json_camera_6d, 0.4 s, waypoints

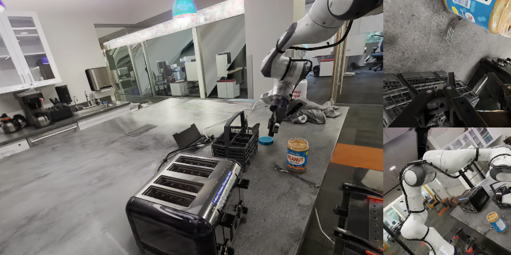R 354 22 850, -31 90 -31, -4 -34 -94, 46. Camera 502, -14 -92 -35
{"arm": {"position": [0.354, 0.022, 0.850], "rotation": [0.949, 0.281, -0.141, -0.038, -0.342, -0.939], "gripper": 0.046}}

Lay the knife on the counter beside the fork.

{"arm": {"position": [0.343, -0.056, 0.892], "rotation": [0.733, 0.519, -0.440, -0.382, -0.221, -0.897], "gripper": 0.039}}
